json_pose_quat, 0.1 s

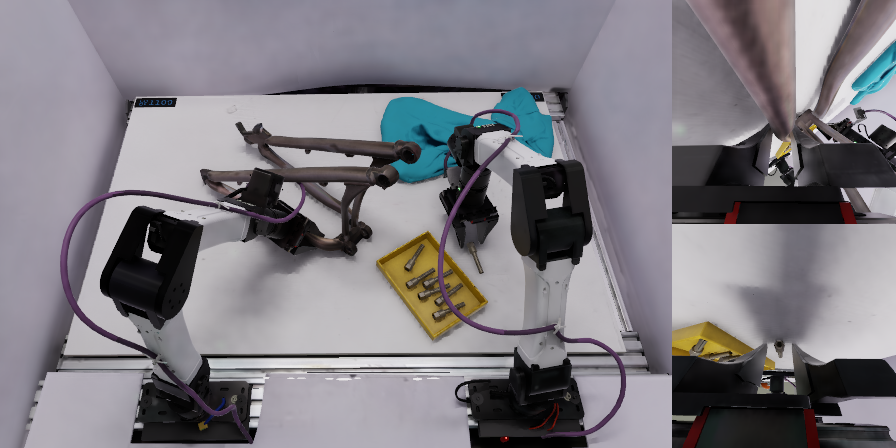R 335 -253 20, -16 -4 -99, 22 -98 0, 41. L 335 89 28, 34 -44 -83, 66 -52 54, 28. Camera -176 24 953, 51 1 -86, 0 -100 -2
{"right": {"position": [0.335, -0.253, 0.020], "rotation": [0.010, 0.990, 0.110, -0.084], "gripper": 0.041}, "left": {"position": [0.335, 0.089, 0.028], "rotation": [0.283, 0.869, 0.402, 0.064], "gripper": 0.028}}

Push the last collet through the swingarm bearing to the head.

{"right": {"position": [0.330, -0.254, 0.013], "rotation": [0.010, 0.990, 0.112, -0.090], "gripper": 0.042}, "left": {"position": [0.340, 0.091, 0.030], "rotation": [0.283, 0.867, 0.404, 0.067], "gripper": 0.000}}
